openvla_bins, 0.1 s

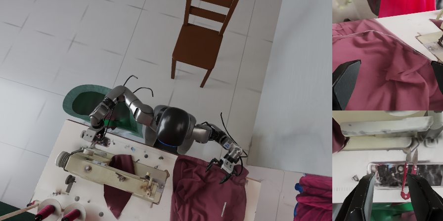R -371 153 1104, -15 74 66, -95 -30 12, 35. L 237 328 999, -63 78 8, -76 -63 13, 82. Camera 1201, 0 -23 -97

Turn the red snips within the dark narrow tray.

122 129 138 133 131 135 107 128 128 128 128 128 128 255
